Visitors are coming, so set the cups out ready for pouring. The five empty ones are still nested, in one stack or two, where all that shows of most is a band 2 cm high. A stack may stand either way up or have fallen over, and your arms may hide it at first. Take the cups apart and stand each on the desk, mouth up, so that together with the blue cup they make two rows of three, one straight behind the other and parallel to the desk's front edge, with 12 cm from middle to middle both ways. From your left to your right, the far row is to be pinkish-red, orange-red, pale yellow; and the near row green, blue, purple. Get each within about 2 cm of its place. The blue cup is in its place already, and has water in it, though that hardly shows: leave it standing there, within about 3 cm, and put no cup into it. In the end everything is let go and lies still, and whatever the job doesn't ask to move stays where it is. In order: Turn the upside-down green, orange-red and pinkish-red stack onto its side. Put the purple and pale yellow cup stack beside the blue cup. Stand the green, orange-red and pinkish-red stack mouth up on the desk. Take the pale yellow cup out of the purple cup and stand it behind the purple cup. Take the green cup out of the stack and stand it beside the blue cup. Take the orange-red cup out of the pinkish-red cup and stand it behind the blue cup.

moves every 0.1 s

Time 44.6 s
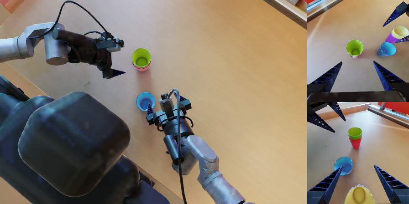C581 R513784298470558576593499537102e562704198 L479777335569572504506500400103e369715316

R510495472499500500500e501485474 L513500504
R510497474498500500500 L512499504
R509497479 L510500504500500501500
R508498481 L510500504
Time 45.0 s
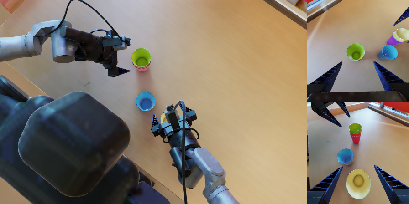C581 R517783288470559575593500538102e563698189 L484777336568573504506500400103e374718318

R507499483499500500500 L509500503500499501500
R507499485 L508500503
R505498487 L508500503
R505499488499500500500 L507500503
